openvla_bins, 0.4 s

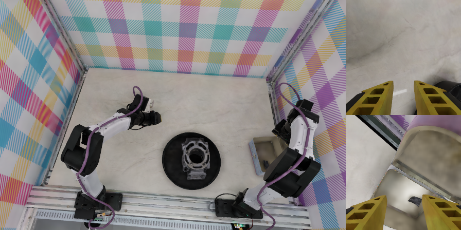R 497 106 939, 20 41 89, 61 65 -44, 44. L -84 26 1043, 47 10 88, 87 -18 -45, 25. Camera 1000, 1 -48 -88

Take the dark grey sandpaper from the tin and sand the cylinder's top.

122 138 124 129 105 99 121 154 136 110 99 137 128 66
